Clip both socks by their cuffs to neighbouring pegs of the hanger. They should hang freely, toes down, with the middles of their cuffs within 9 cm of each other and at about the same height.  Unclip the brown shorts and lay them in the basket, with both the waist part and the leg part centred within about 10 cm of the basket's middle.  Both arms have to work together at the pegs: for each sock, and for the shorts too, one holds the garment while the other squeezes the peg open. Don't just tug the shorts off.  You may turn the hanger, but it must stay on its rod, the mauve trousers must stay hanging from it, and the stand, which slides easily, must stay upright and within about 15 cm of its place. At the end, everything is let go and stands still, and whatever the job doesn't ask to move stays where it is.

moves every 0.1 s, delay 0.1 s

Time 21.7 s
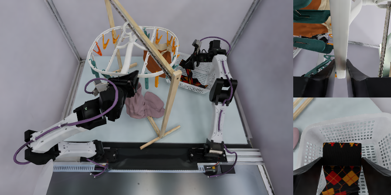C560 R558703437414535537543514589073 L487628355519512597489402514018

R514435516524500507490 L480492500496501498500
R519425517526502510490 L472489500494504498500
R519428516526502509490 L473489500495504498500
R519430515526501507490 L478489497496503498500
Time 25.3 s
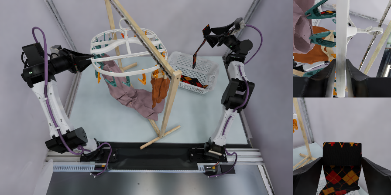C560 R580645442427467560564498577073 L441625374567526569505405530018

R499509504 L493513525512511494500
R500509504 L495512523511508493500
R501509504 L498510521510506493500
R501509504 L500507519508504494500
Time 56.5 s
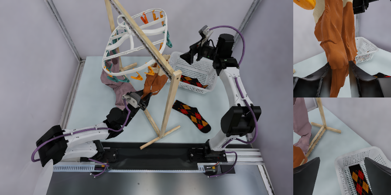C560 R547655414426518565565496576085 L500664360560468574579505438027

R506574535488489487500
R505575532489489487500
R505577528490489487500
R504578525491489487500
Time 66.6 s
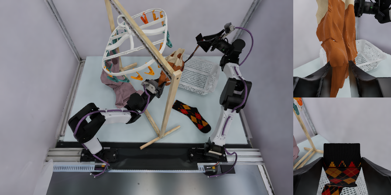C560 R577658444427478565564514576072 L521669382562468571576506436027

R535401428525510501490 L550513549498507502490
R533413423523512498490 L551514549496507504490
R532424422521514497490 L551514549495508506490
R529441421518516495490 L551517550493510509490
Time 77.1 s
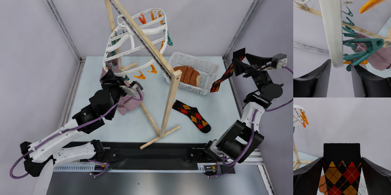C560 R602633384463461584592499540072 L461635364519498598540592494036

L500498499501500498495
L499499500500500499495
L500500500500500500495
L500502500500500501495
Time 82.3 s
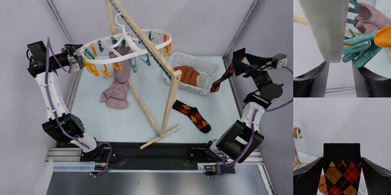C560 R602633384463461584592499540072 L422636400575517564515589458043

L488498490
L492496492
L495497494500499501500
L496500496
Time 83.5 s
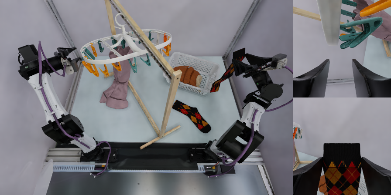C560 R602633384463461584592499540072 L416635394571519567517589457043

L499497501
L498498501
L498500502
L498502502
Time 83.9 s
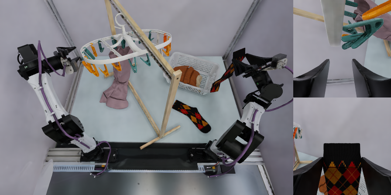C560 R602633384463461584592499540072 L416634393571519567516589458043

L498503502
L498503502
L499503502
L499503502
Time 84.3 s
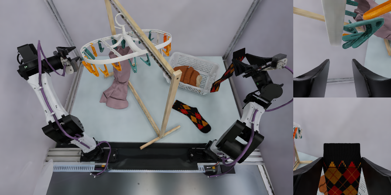C560 R602633384463461584592499540072 L416634394571520568516589458043

L499502501
hold
hold
hold
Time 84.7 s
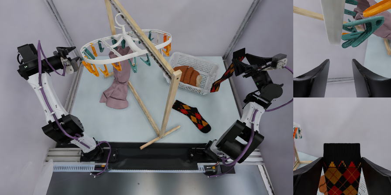C560 R602633384463461584592499540072 L416634394570520568516589457043

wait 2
R479501498500494499490 L502493483504490511500
R458503496501488498490 L503485467508479522500
R440504493501483498490 L509473450514470529505
R431503490502480497490 L514454442522466532505
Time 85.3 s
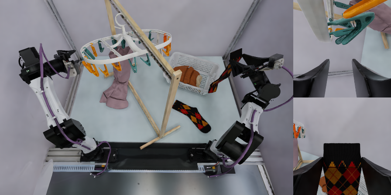C560 R596634384459461582589499545072 L415637389561527574511590458044

R432503489502479498490 L516448445529466524505
R434505489502479499490 L509453455532466514500
R434508489500478500490 L505458464534471497500
R435508488499478501490 L505454468538476485500
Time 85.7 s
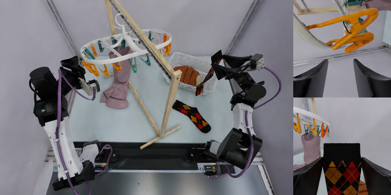C560 R574635380441460570578496563072 L428624367537517591492598485048

R436506487499478502490 L507450468538485471500
R437505486500479502490 L510444464539493461500
R437505486499480503490 L508445466534500452500
R438507488498480504490 L509451469528506447500
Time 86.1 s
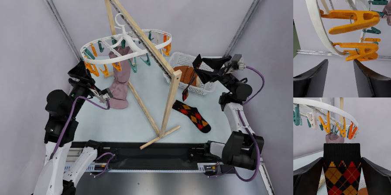C560 R552637375426460553559496580072 L439618357535486593510599511048

R440508490497482505490 L509456472521511443505
R441510492496483505490 L508460473516514441505
R441512493494484505490 L510469477508514439505
R440510492495485505490 L511477481502515438500
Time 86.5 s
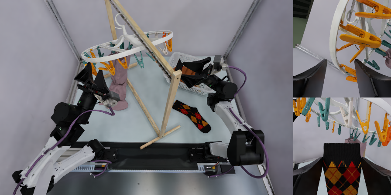C560 R532638369417457536539500592072 L451612351540459582551584518053

R440509493495487504490 L516492489492511437500
R440507493496489505490 L521507498484508439500
R440502493497491505490 L521521505477502440500
R439498493497493506490 L516530509473498440500
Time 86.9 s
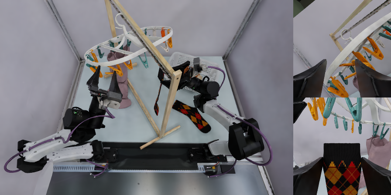C560 R512643364413457524522509597072 L464611347529448580586551501054

R442493494498495506490 L504532511473494441500
R445492496498497506490 L497530510475493442500
R455492500498500505490 L487515505483494453500
R463493503499501505490 L483503500490497465500
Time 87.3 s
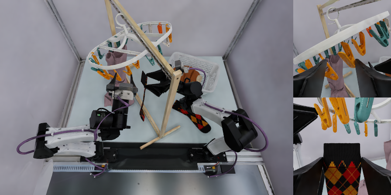C560 R493644359413454518513514598072 L474623351505462593599514500054

R478494505499502503490 L481495496496499475500
R488495506500502502490 L486493496499501483500
R494494505 L491494496500501488500
R495494503 L494494497500502491500
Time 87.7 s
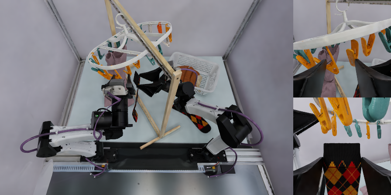C560 R487644360415452520514517598072 L471625352495468595600494503054

R495494501 L496495497500502493500
R495495500 L497496498501501496500
R495496500
R496500500 L502500500
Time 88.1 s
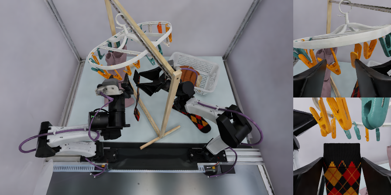C560 R487642360416450520514515598072 L469623351494468595599486502054

R497502501 L503501501500500503500
R499503500 L504501501500500503500
L504501501500500504500
L503501501500500503500
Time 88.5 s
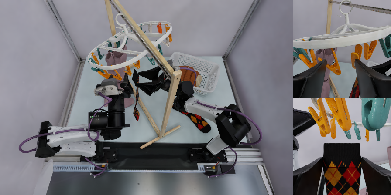C560 R486643361415451520514515598072 L469623351493468595599485502054

L502501500
hold
hold
hold
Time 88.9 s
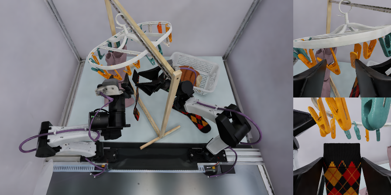C560 R486643361415451520514516598072 L469623351494468595599486502054

L497504498500502496500
L493508495499504491500
L489511495498506486500
L486513497497508483500
L485514502496508481500
L488516506496508481500
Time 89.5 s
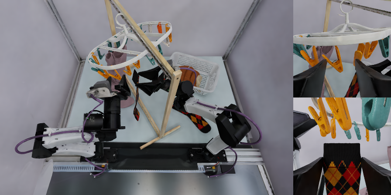C560 R486643361415451520514515598072 L466624349496469595596474496054

L496515514496505488500
L502512520497503494500
L511509522498503500500
L512503520499504501500
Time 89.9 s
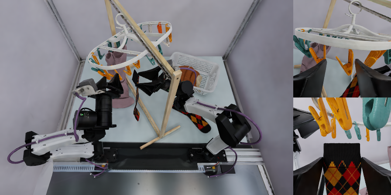C560 R486643361415451520514515598072 L460626352494473596592461495054

L510497514500505499486
L510497510500504498486
L509499506500503499469
L508499504501502499478
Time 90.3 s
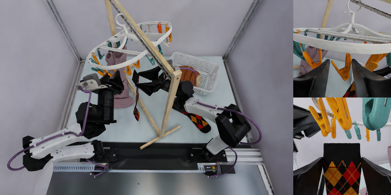C560 R486643361415451520514515598072 L462626356496474596592462493039

L504498503501501498472
L499497502501500497484
L497497502501499497486
L496497501501499497488
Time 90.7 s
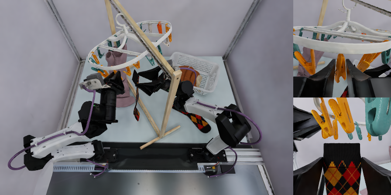C560 R486643361415451520514515598072 L465626357499474596593463491020

L496497501501499497488
L497497501501499497488
L492497501500501498490
L487498501500503498490
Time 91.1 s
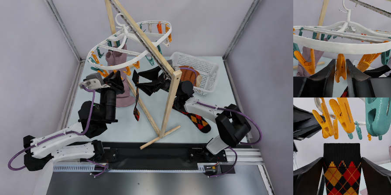C560 R486643361415451520514515598072 L464626357498473596592462491020

L479498502500506499490
L476501502500510501490
L471503504499512501490
L472506505497515502490
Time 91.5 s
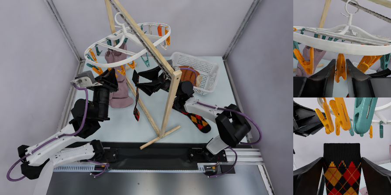C560 R486643361415451520514515598072 L457624359501471596591460487020

L477510507496518502490
L487514509495522503490
L495515508495525503490
L500511506496528501490
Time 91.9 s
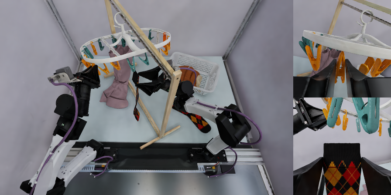C560 R486643361415451520514515598072 L441624363505471595590460483017

L506506502497526500490
L509504502498524500490
L514501500499519500514
L515498497501515500514
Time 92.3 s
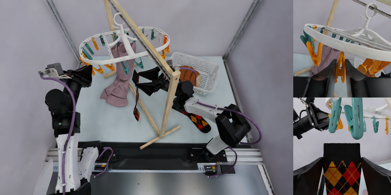C560 R486643361415451520514515598072 L436627366518475595587459473017

L514496495502511500535
L509494496504506500524
L505494497504503500516
L501494499504501500500
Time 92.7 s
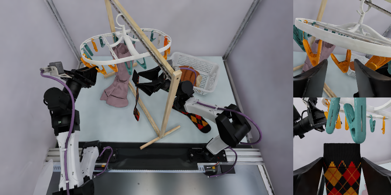C560 R486643361415451520514515598072 L439628366528477593583457465051

L498497491504500500500
L495499486504500500500
L495501482504500501500
L498502486
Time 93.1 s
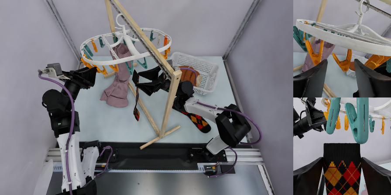C560 R486643361415451520514515598072 L438627363527475593583458464051

L501504489
L501505492
L499506491
L499505491
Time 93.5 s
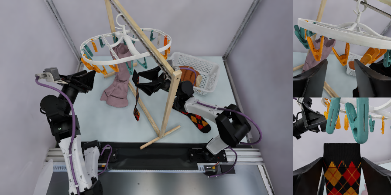C560 R486643361415451520514515598072 L437628359528475593583459463051

L499505491
L499505492
L499504493
L500503496
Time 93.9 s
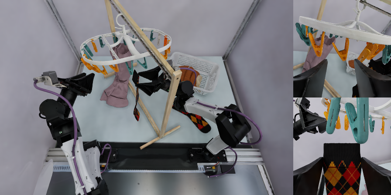C560 R486643360415451520514515598072 L436629357528475593583458463051

L501502498
hold
hold
hold
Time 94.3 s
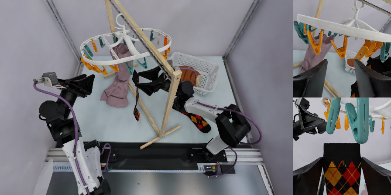C560 R486643360415451520514515598072 L437629356530475592582458462051

hold
hold
L498499500
L498498500
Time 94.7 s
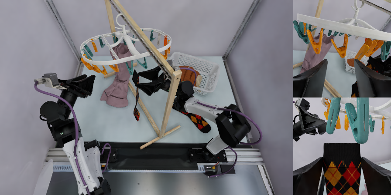C560 R486643360415451520514515598072 L437630356530474592582459461051

L498498500
L498499501
L498500501
hold
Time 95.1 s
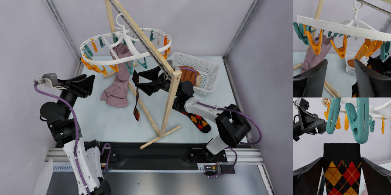C560 R486643360415451520514515598072 L437629356530473592583460461051

hold
hold
hold
hold
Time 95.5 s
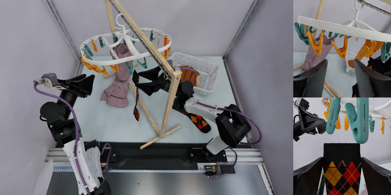C560 R486643360415451520514515598072 L436629356529473592583459462051

R499500501 L512499491504499505500
R498501501 L525497483509498510500
R498501501 L526497481510498511500
R497502501 L519501481510495512500
R496503501 L504506489509488512500
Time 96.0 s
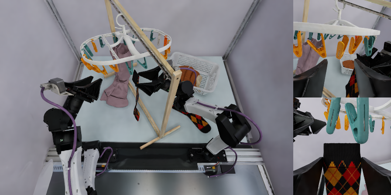C560 R486643360415451520514515598072 L446626349537465586582469452051

R495504502 L502511495507487512500
R494505502 L503510495508488512500
R494506503 L496507503507482511500
R493507504 L495505509506480510500
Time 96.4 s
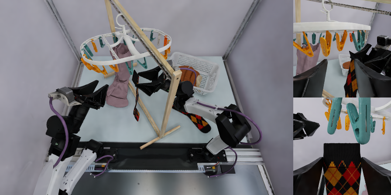C560 R486643360415451519513515598072 L453627344541461582584481449051

R493509505 L501498510505478509500
R492510506 L502493513504475508500
R491511507 L506490517501470508500
R491512508 L507490517499468509500
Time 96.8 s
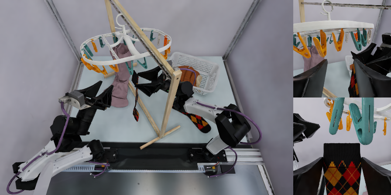C560 R485643359415450518513514598072 L458627344536459584589489457051

R492510508 L499491514499472507500
R493509508 L495491510498474505500
R493508507 L492489507499477503500
R493508507 L496487505499480502500
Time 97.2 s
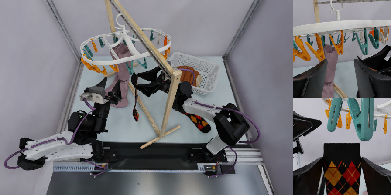C560 R484644360415451518512515598072 L462627349516464592598497482051

R493508507 L502490504499484503500
R493508508 L501491503499488502500
R493508508 L499491501500490501500
R493508508 L499491500500492501500
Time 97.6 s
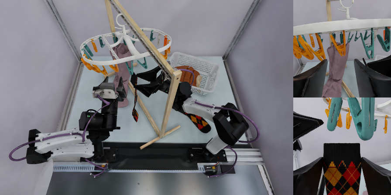C560 R484644360415451518512515598072 L463628351501467594600501499051

R493507507 L502492500500492501500
R494506507 L505493499500495503500
R494505507 L504492498501497503500
R495505507 L502490497
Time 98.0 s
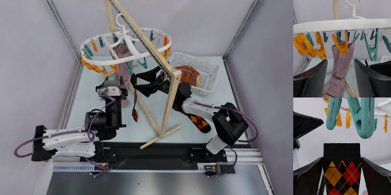C560 R483645360415451518512515598072 L464628352493470595600501508051

R495505507 L501489497502501502500
R495505506 L501488497503502501500
R497501504 L503489497503502502500
R499496501 L504491497503502503500
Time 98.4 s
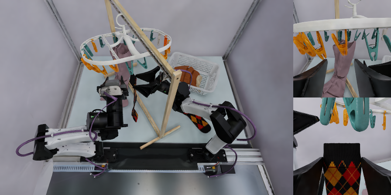C560 R482648361414452520514516598072 L463628352491470595600501510051

R501493500 L504493498502502503500
R501493499 L504495499502502503500
R501496499 L504496500502502502500
L504498500502501502500
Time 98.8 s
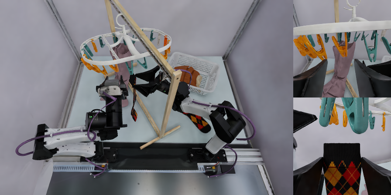C560 R482647362415451520514515598072 L464627351492470595600502509051

L503499500
L502500500
hold
hold
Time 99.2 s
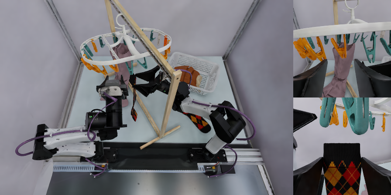C560 R482647362415451520514515598072 L464626351493468595600503508051

hold
hold
L498501502500503498500
L496501503500505497500
L496502505500508496500
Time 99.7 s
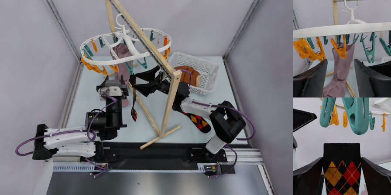C560 R482647362415451520514515598072 L464625351495468595600503507051

L495503506500508495500
L499507508499509496500
L504511509498510498500
L510510519497508501500
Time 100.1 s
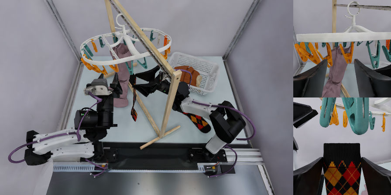C560 R482647362415451520514515598072 L459623352498466594600494499051

L510506526497505501500
L509502528497503501500
L510500525497503500500
L510501522498504500500
